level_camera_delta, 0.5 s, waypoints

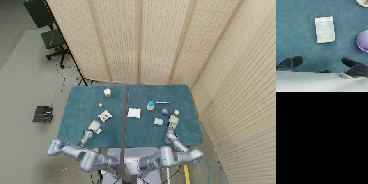R 299 1303 521, -40 91 12, 29 0 96, 73, tips -16 89 122, -32 149 129, -32 79 85, -47 75 75, -63 69 70. L -378 1353 466, -16 98 7, 58 4 81, 72, tips 4 84 125, 20 145 139, 27 73 101, 42 71 88, 56 65 74. Camera 1399, 1 84 55, 100 -1 0

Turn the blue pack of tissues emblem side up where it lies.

R500500500500500500508t500500500i500499500 L500530500500500500508t500500500i500500500
